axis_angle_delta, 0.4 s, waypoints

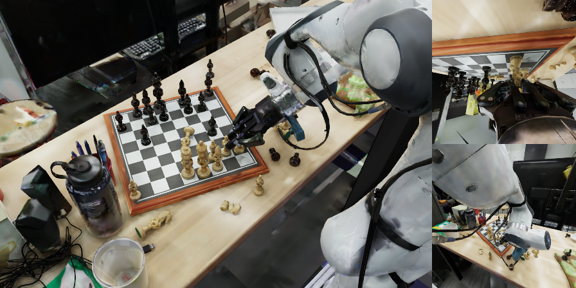R 448 -56 63, 37 67 -64, -87 50 2, 20. Camera -16 432 798, 49 -46 -74, -69 -73 0

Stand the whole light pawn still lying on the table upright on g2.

position: 0.1 0.0 0.0; rotation: -0.22 -0.90 0.38 0.7; gripper: 3.3
